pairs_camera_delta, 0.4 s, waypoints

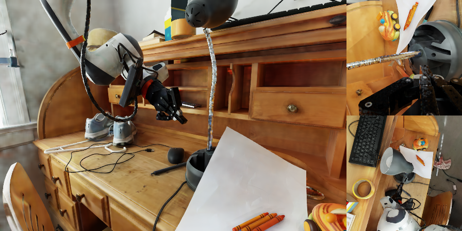R 27 13 497, 63 65 -42, -41 74 53, 0. Camera 277, -2 -98 -21

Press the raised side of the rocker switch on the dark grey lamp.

position x=+35 y=+8 z=+10 rotation rx=-4.4 ry=+0.1 rz=-5.9 grip=-1
